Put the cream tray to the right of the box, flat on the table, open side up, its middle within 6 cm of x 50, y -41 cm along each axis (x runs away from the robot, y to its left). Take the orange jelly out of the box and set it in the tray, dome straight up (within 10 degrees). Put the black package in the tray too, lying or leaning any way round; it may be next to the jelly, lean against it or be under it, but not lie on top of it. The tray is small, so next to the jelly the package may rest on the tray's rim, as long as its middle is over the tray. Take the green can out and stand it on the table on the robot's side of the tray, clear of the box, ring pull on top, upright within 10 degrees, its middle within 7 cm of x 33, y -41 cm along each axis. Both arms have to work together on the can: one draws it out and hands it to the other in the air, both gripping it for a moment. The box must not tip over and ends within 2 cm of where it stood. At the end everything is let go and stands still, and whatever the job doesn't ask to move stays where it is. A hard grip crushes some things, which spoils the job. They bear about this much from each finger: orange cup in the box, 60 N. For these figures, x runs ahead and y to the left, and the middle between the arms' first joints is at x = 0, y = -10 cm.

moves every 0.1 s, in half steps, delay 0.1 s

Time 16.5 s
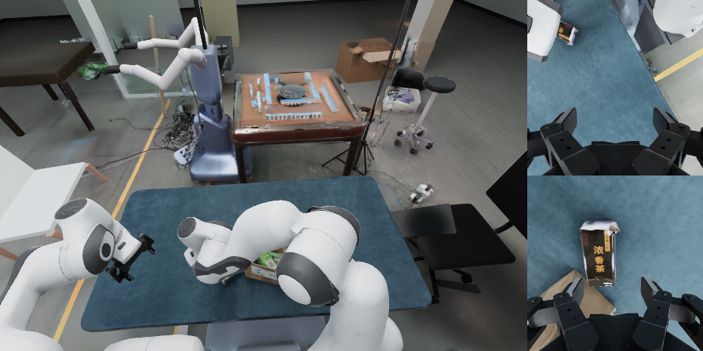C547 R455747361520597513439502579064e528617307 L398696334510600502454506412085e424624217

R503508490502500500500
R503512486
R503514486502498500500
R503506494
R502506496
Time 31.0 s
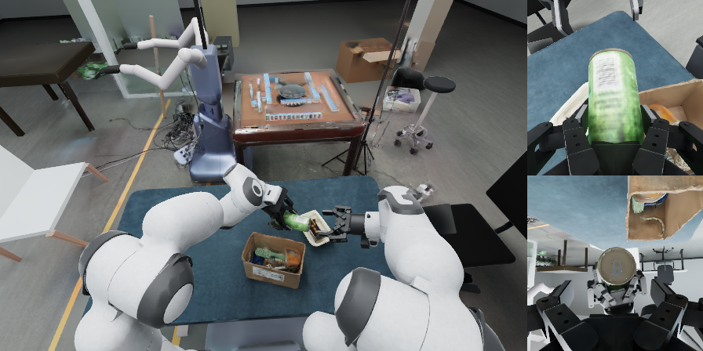C547 R548700376414539531466500406085e553606271 L526710383566574486460518410055e442611294

L507492507
L504490502
L502492502
L502492500
L502492500
L502492502
L500494502
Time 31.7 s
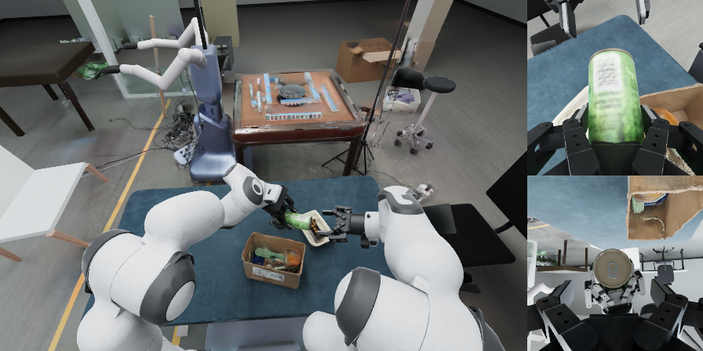C547 R548700376414539532466500406085e553606271 L527710384567572486461518410055e443611295

L500498500
hold
hold
hold
hold
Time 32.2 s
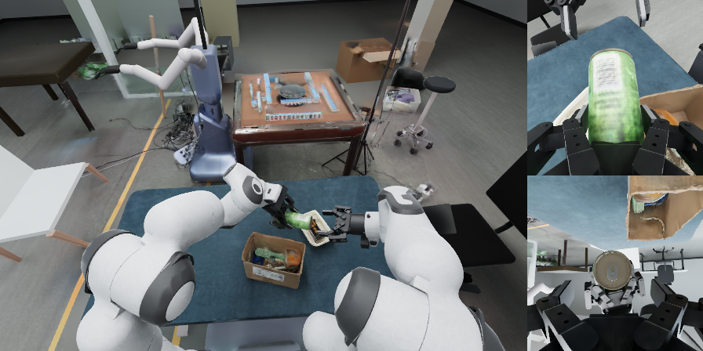C547 R548700376414539532466500406085e553606271 L527710384568572486461518410055e442611295

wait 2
R489504505
R479510508500502502500
R460518514
R456520516502502500500
R460518516
R475510510
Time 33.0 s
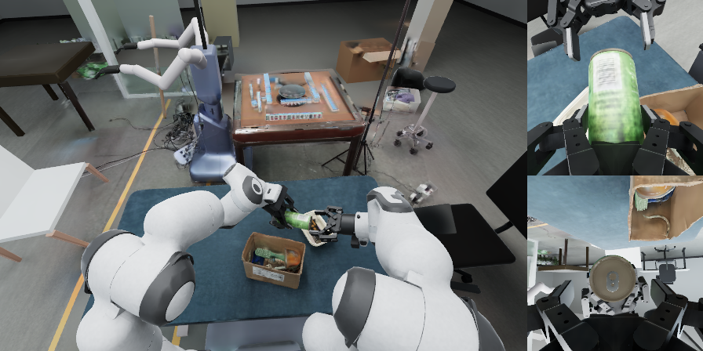C547 R540703378414538533465500406085e553606273 L527710384568572486462518410055e442611295

R483508506
R485506507
R483508508
R483506506
R485504507
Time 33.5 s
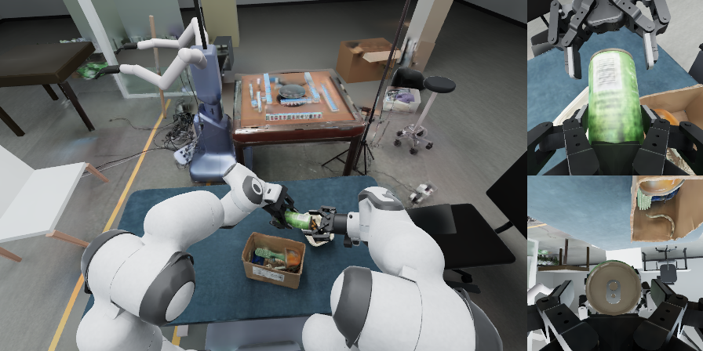C547 R536706380414538533464500407085e553606274 L527710384568572486462518410055e442611295

R489504505
R489504505500502502460
R489504505500502502460
R490504503500500500460
R494502503500500498460
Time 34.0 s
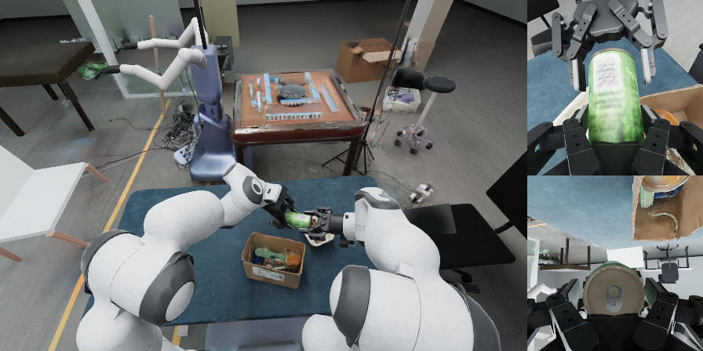C547 R533707381414538534464500407068e553606275 L527710384568572486462518410055e442611295

R498500502500500500460
R500498502500500500460
R500498500500500500460
R500498500500500500460
R500498500500500500460 L500498498500500500530
